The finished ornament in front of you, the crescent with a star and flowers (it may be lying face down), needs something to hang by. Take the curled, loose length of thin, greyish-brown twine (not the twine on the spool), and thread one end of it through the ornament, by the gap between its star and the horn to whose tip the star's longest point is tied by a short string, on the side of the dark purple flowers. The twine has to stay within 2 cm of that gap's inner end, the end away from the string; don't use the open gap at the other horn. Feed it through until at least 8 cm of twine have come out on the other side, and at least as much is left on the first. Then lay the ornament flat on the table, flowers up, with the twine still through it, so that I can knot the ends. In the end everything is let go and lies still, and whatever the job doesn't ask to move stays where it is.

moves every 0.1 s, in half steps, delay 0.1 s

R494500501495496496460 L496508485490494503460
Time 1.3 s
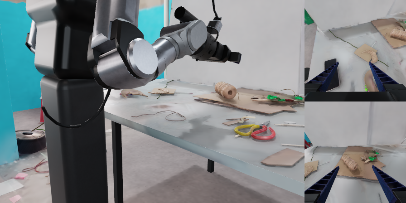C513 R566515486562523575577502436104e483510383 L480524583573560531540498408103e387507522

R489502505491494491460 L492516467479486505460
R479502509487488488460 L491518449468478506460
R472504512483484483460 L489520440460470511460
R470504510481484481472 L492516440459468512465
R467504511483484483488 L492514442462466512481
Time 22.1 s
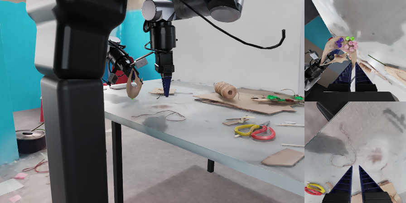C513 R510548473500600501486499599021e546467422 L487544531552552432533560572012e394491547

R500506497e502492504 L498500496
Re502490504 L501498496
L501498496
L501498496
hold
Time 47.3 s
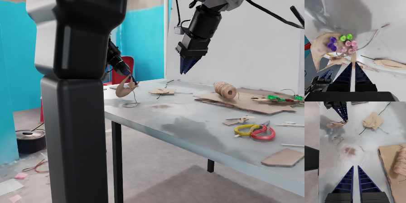C513 R526527485468581549584500554015e545459387 L482546531559574468516527595012e397443563

L508506496524516505490
L505504494515508503490
L502498494
hold
hold
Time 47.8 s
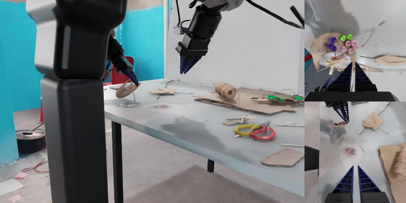C513 R526527485468581549584500554015e545459387 L483547531554580474523515596012e402441564

hold
hold
hold
hold
hold
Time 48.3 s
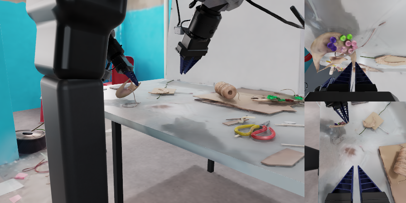C513 R526527485468581549584500554015e545459387 L483547531554580474524516596012e402441564

Le497504500
Le488510499
Le474524498
Le454540496
Le441554492
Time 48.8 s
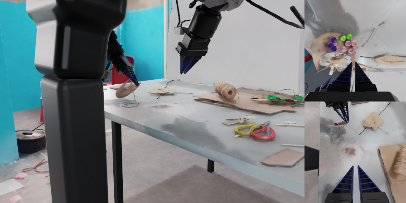C513 R526527485468581549584500554015e545459387 L483547531554580474524515596012e400443563

L498498496e435562487
L497498498e441562482
L497498498e450558481
L498498496e458556479
L498496496
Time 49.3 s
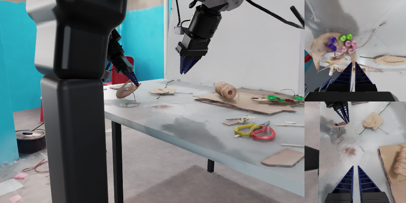C513 R526527485468581549584500554015e545459387 L483547532554580475523514596012e388456560

L498496496
L492502494
L492504497
L495502496
hold
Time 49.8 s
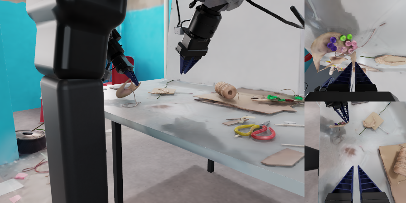C513 R526527485468581549584500554015e545459387 L483546531554580474523515596012e386459559

hold
hold
hold
hold
L500502500501504506490
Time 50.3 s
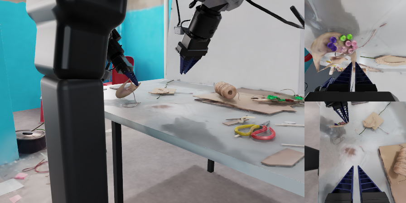C513 R526527485468581549584500554015e545459387 L483547531554580474523516596012e386460559

L502504501503508510490
L506504505510510510490
L505508504516510512490
L506510502521510513490
L507510500522510514490
